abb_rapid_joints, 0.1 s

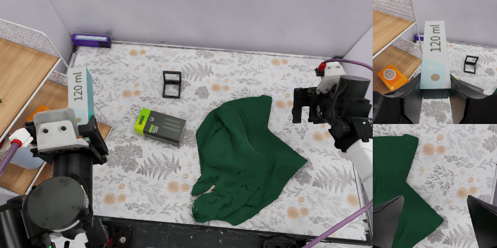R joints 1 88 75 -32 0 -10, 413 -306 202, 72 0 -70, 14 -98 15, 92. L joints -57 51 78 -42 -71 -11, 219 253 434, 96 26 -7, 25 -97 -3, 35. Camera 54 50 854, 39 2 -92, 8 -100 2
T_ROB_R: MoveAbsJ [0.6,88.4,75.2,-31.5,0.5,-10.5], vmax, fine, tool0;
T_ROB_R: g_MoveTo 91.9;
T_ROB_L: MoveAbsJ [-57.2,50.7,78.5,-41.6,-71.1,-11.1], vmax, fine, tool0;
T_ROB_L: g_MoveTo 35.0;

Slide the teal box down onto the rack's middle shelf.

T_ROB_L: MoveAbsJ [-56.8,49.6,68.7,-34.0,-77.7,-14.4], vmax, fine, tool0;
T_ROB_L: g_MoveTo 0.0;
